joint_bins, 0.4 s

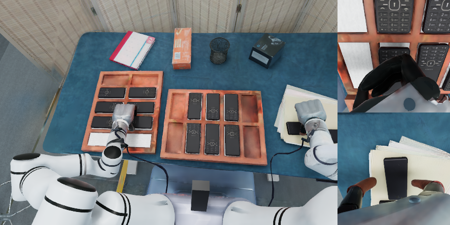R joints 53 -74 -15 -107 -19 75 -48, 365 -376 71, -5 -8 -100, 100 -3 -5, 65, tips -6 81 134, -13 139 147, -18 83 83, -33 84 73, -48 86 62. L joints -17 -94 -26 -105 32 66 72, 360 287 48, 2 -20 -98, 100 3 2, 54, tips 11 86 127, 27 131 147, 33 80 94, 46 78 77, 62 74 66. Camera 3 2 889, 43 15 -89, 9 -99 -12

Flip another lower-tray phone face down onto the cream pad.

135 159 141 105 124 87 158 181 128 128 128 128 128 128 128 128 128 128 128 128 128 128 128 144 137 153 113 198 129 117 84 128 128 128 128 128 128 128 128 128 128 128 128 128 128 128
